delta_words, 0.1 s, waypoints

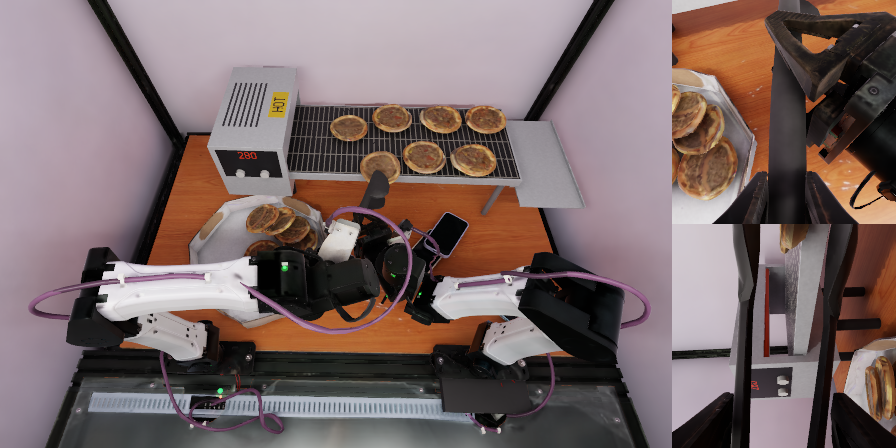R 37 648 409, -41 5 91, -1 100 -6, 46. L 0 616 301, 25 66 71, 94 1 -35, 18. Camera 851, -1 85 52, 100 2 0

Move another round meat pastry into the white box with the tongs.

R right 6 up 3 away 10 tipaway 1 cw 1 tipleft 1 close 2 L right 6 down 9 away 6 tipnear 2 cw 1 close 5
